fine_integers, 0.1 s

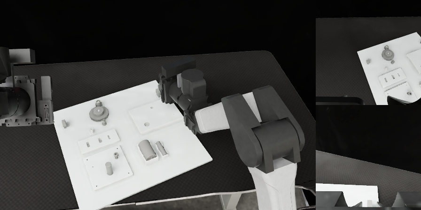R 571 -63 85, 91 39 -15, 39 -92 3, 26. L 341 255 213, 74 0 -68, -1 -100 0, 74. Camera -114 1 711, 69 -4 -72, -6 -100 0
57069,-6280,8490,-21612,-4677,-18727,2644,34081,25465,21322,-28748,103,-12632,7400

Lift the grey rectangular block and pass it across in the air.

56517,-6685,5032,-22211,-4630,-17970,2639,34081,25462,21305,-28754,92,-12625,7400
